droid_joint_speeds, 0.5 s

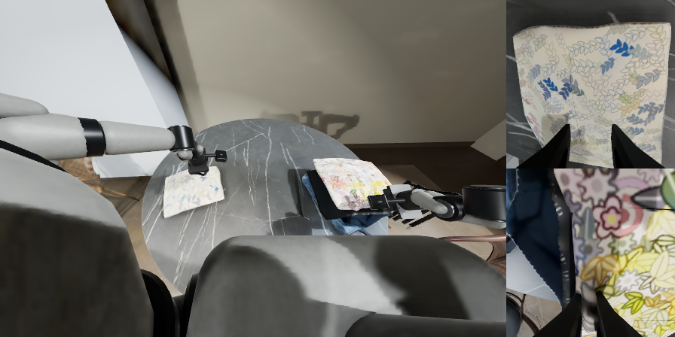R joints -73 96 -104 -110 -9 4 -19, 328 -404 157, 40 0 -92, 91 4 40, 9. L joints -75 61 -88 -105 19 42 -33, 476 275 177, 26 6 -96, -94 -23 -26, 29. Torso joints 665. Base. Camera 63 61 620, 69 0 -72, 0 -100 0

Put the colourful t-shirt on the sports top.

[0.20, -0.21, -0.01, 0.15, 0.02, 0.01, 0.14, 0.67, 0.00, 0.00, 0.00, 0.00, 0.00, 0.00, 0.00, 0.67, 0.000, 0.000, 0.000, -0.002]
